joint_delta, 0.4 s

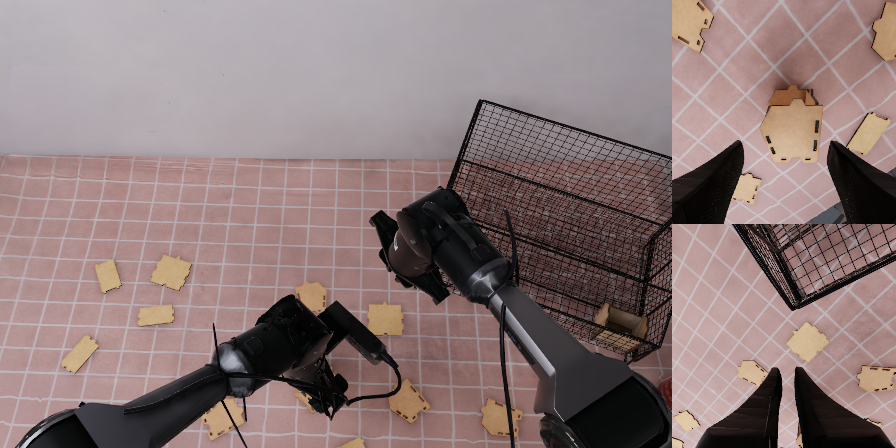R joints 29 108 -93 -2 69 83, 363 -87 153, 15 9 -98, -77 -62 -17, 12. L joints -48 102 -70 -3 59 -2, 225 46 83, 0 0 -100, -70 -71 0, 67. Camera 18 8 939, 47 0 -88, 0 -100 1

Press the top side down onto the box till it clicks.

R500500500500500500499 L500499499501495499501
